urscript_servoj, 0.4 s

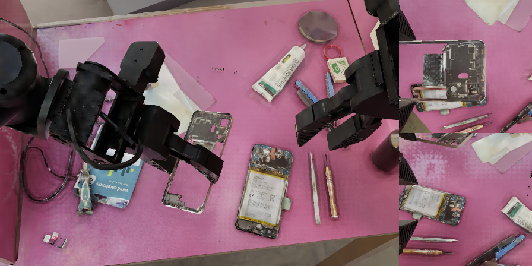R joints -89 -65 91 -109 -173 36 -64, 401 -165 173, 2 33 -94, -10 -94 -33, 46. L joints -77 40 -81 -89 145 64 43, 397 18 105, -11 -44 -89, -43 -78 44, 76. Camera 154 41 773, 42 -5 -91, -13 -99 0
servoj([-1.5551, -1.1297, 1.5810, -1.9027, -3.0110, 0.6321, -1.1093]) # right
rq_move(145) # right
servoj([-1.3379, 0.6961, -1.4061, -1.5491, 2.5306, 1.1219, 0.7531]) # left
rq_move(75) # left

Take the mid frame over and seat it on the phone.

servoj([-1.5313, -1.1564, 1.5538, -1.8491, -3.0129, 0.7235, -0.9656]) # right
rq_move(131) # right
servoj([-1.3002, 0.7494, -1.3508, -1.5616, 2.5316, 1.1143, 0.6557]) # left
rq_move(106) # left
